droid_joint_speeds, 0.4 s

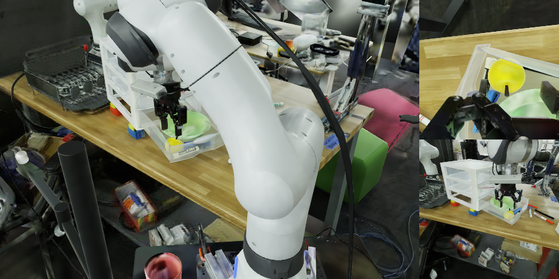R joints 60 42 -47 -104 38 120 47, 562 206 127, -17 0 -98, 78 61 -14, 65. Camera -531 169 793, 84 -7 -54, -8 -100 0

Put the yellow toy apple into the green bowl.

[-0.07, 0.11, 0.08, 0.04, 0.03, 0.02, -0.01, 0.22]
